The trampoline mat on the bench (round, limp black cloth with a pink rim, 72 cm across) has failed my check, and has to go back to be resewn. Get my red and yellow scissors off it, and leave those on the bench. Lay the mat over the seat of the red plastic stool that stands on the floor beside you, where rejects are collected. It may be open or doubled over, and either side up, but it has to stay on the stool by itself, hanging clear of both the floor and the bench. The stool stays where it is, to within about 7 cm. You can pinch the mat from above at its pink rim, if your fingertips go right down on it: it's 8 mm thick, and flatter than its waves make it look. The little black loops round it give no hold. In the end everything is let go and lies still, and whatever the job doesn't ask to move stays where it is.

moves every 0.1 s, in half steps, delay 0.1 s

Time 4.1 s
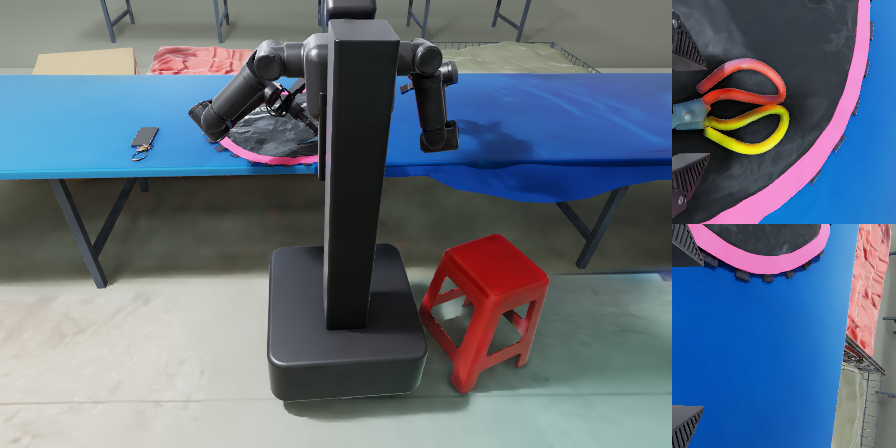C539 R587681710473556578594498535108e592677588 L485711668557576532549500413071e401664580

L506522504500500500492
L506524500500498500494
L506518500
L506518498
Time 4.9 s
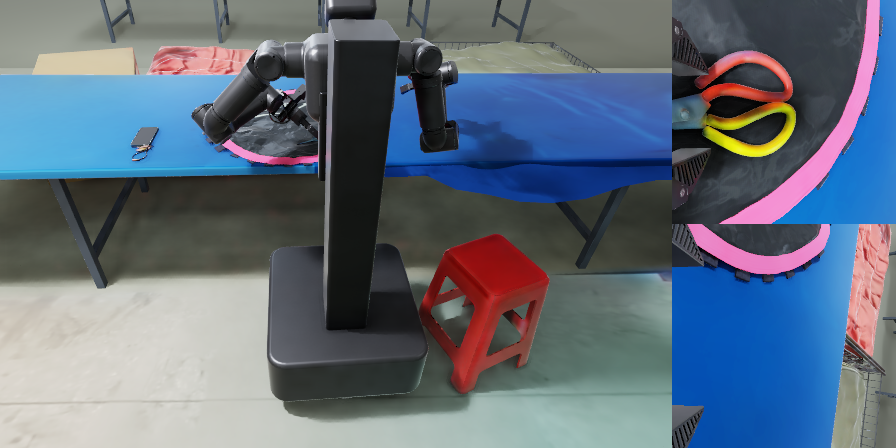C539 R587681710473556578594498535108e592677588 L486718668557575533550500413064e403666580

L499510498498500501460
L502504499500500500460
L500502500500500500460
L500502500500500500464
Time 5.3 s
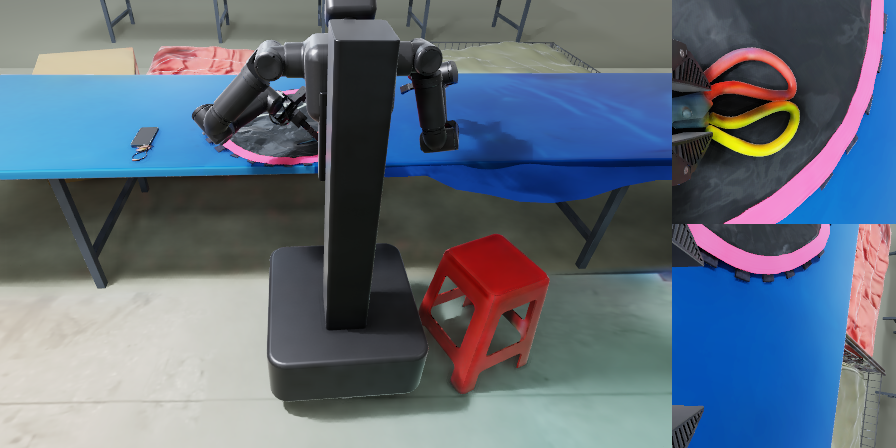C539 R587681710473556578594498535108e592677588 L487719668557575533550500413036e403666579

L500502500500500500471
L500502500500498500471
L500502500500498500471
hold
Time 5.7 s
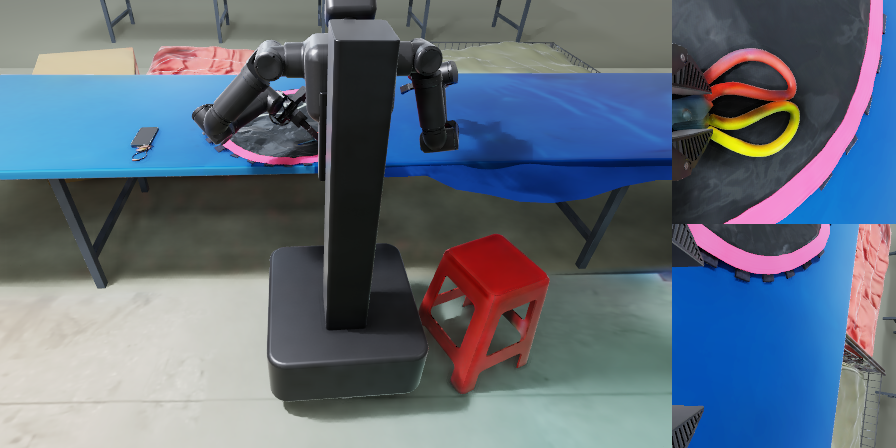C539 R587681710473556578594498535108e592677588 L487719668557575533550500413031e403666579

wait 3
L498490501
L498478501
L487452505
L474430512
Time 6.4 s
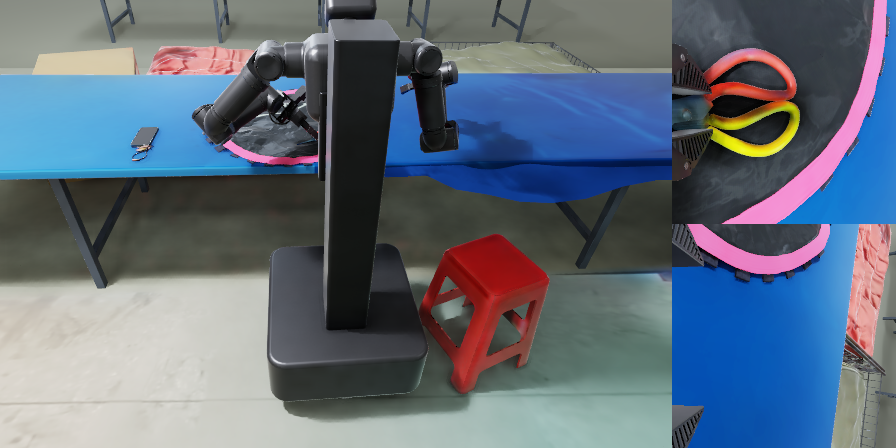C539 R587681710473556578594498535108e592677588 L486717668556576532551499414031e403666579

L454436526
L444452527502496499490
L445462525
L441476524502492499490
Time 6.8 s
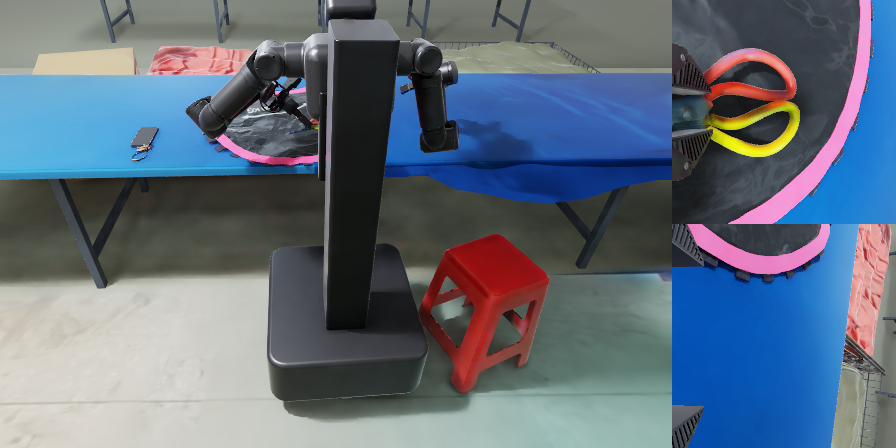C539 R587681710473556578594498535108e592677588 L477707671556576533552499414031e399661580

L433486525502488499490
L430490524500488500490
L431490526502488499490
L431490526502486499490
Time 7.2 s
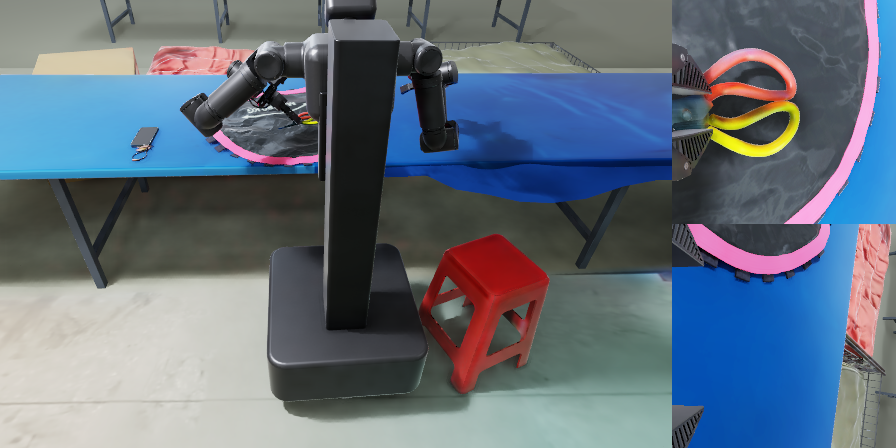C539 R587681710473556578594498535108e592677588 L463704676553575538558500419031e395658578

L432494523500486500490
L459494515500492500490
L464494513500494500490
L464492513502494499490
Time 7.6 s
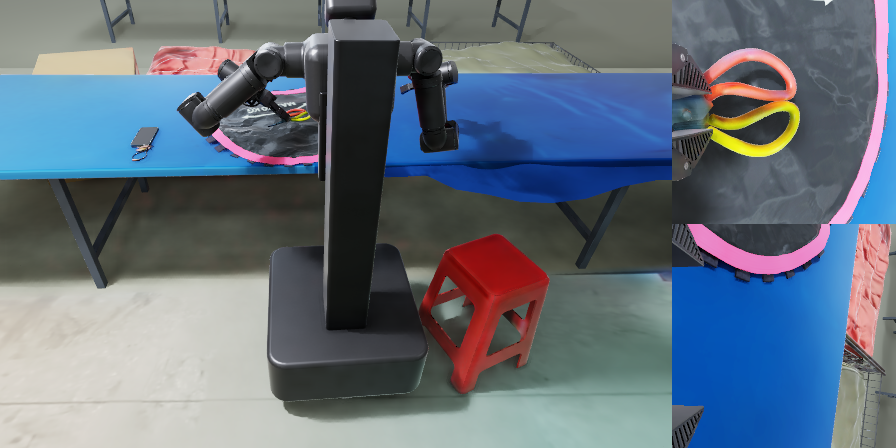C539 R587681710473556578594498535108e592677588 L452704680550576542565499424031e394657575

L459492515502492499490
L468494512
L476494511500496500490
L482494509
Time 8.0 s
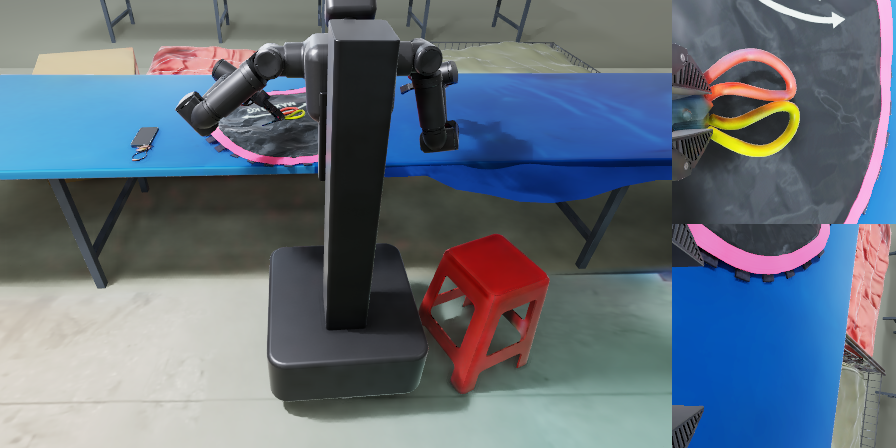C539 R587681710473556578594498535108e592677588 L445703682548576544568499427031e393656574

L486492507502498499490
L486492507
L488494507502498499490
L486496507
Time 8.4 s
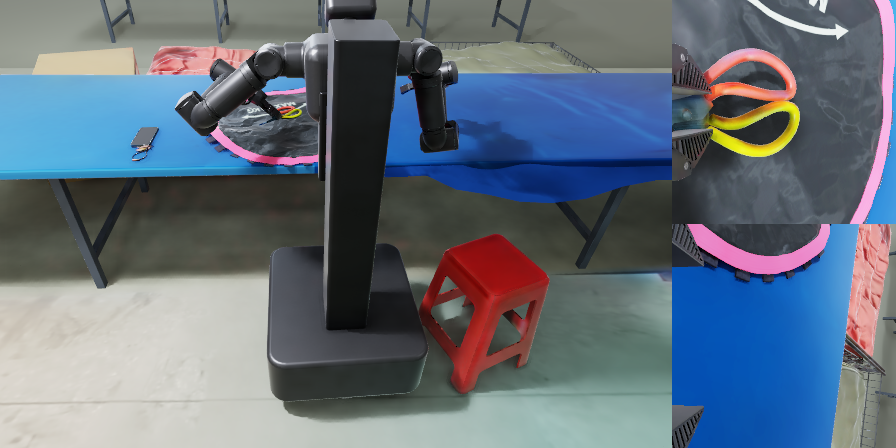C539 R587681710473556578594498535108e592677588 L442703683547576545569500428031e393655574

L488494507502498499490
L493494505
L499494503
L501496502
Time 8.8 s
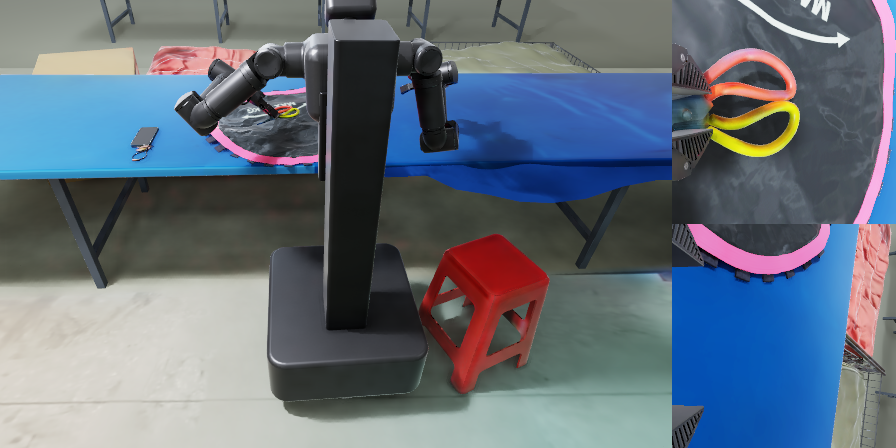C539 R587681710473556578594498535108e592677588 L440703684547575546571500429031e393655574

L501496502
L501496502
L501496502
L501496502
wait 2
R499500503e501500502
R492502507e500500504
R484504514501500502500e499500509
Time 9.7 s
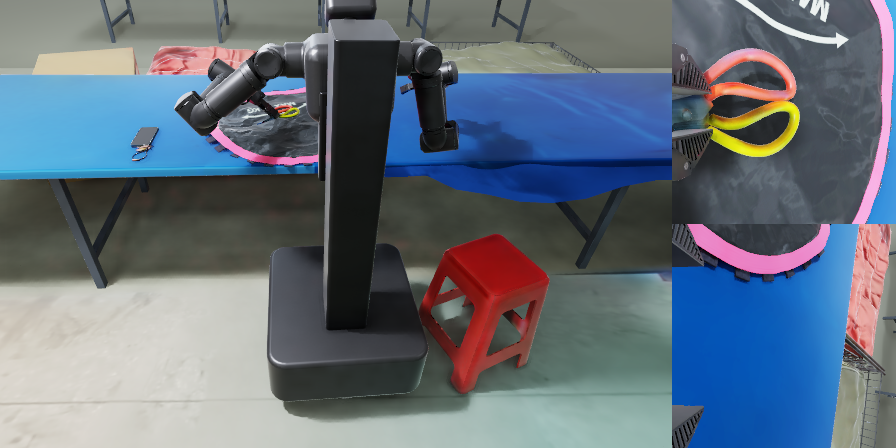C539 R587681710473556578594498534108e592677588 L440703684547575546570500429031e393655574

R474506522500498504500e499500515
R468506529500498506500e499498522
R459506534500500506500e498498524
R454510538500500506500e498498529
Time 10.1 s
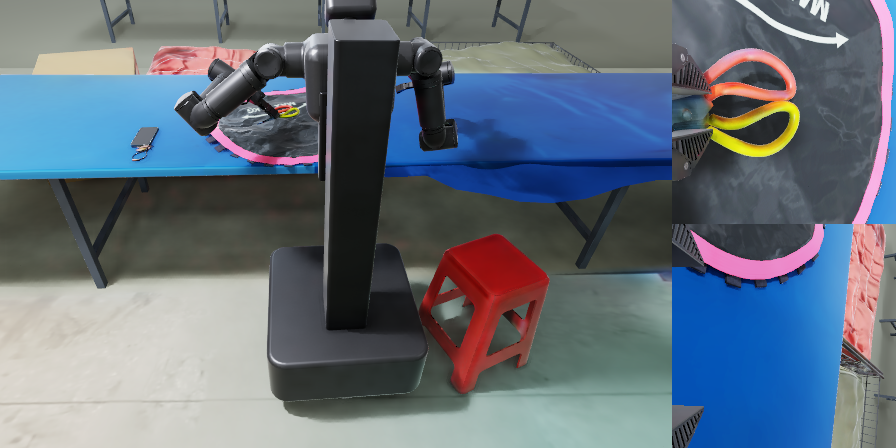C539 R581683715471555578594501535108e591677591 L440703684547575546570500429031e393655574

R446510539498498507500e497496533
R443510541498498507500e499494537
R436510541496500508500e498494539
R434512540495500508500e496492542
